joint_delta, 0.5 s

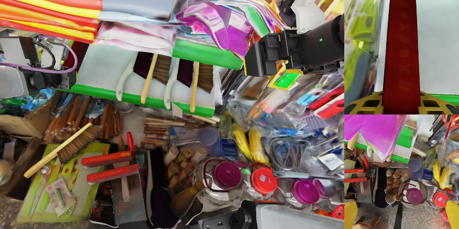R joints -13 76 98 -84 -7 -10, 270 -275 311, 48 1 -88, -2 -100 -3, 93. L joints 2 122 76 5 16 14, 551 205 59, 74 -26 -63, -32 -95 0, 21. Camera 49 16 537, 51 -23 -83, -22 -97 13

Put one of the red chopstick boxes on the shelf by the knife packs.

L494555533500481497479
